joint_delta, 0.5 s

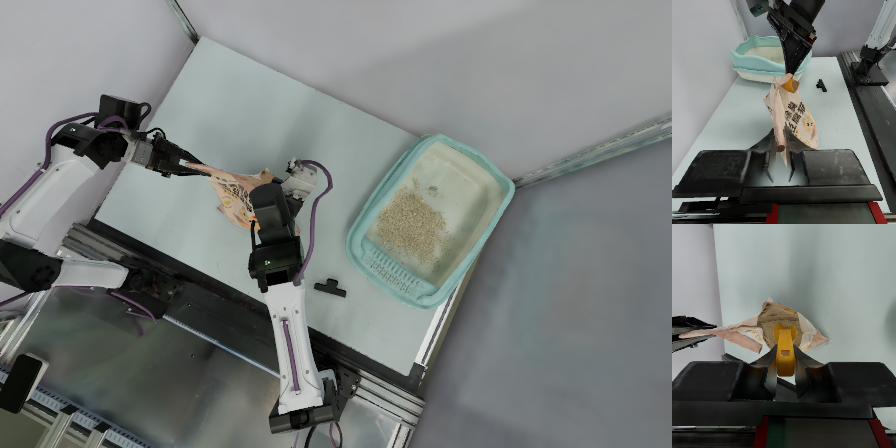R joints 37 105 102 -43 -1 40, 368 12 238, 54 43 -72, 12 -89 -45, 21. L joints 7 98 79 -49 83 74, 361 188 252, 17 -98 -11, -98 -16 -11, 11. Camera 313 -176 907, 11 4 -99, 44 -90 1

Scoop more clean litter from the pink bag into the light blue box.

R533471443541597570479 L494489493519490490489
